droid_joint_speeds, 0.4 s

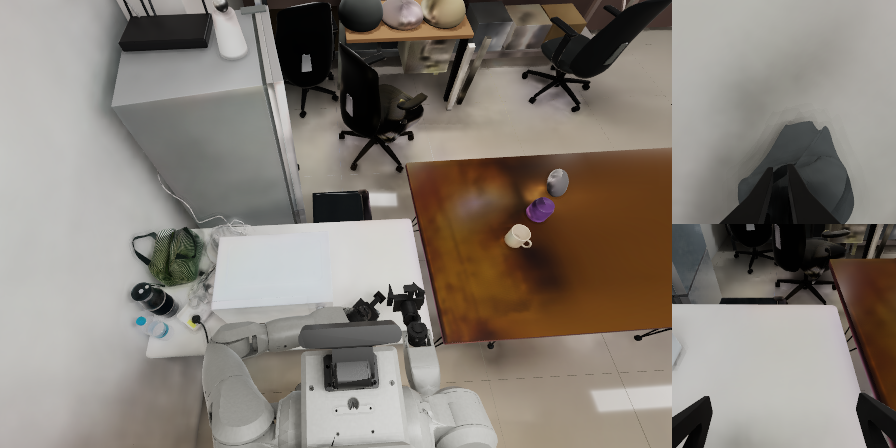R joints 32 -4 -2 126 -5 -27 1, 441 -234 264, 92 4 -38, 4 -100 -1, 89. L joints 38 26 -89 -99 68 39 -39, 402 -122 99, 38 -35 -86, -75 -65 -7, 9. Camera 36 30 1490, 49 -2 -87, -4 -100 0

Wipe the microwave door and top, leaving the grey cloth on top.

[0.00, 0.00, 0.00, 0.00, 0.00, 0.00, 0.00, 0.01, 0.00, 0.00, 0.00, 0.00, 0.00, 0.00, 0.00, 1.00]
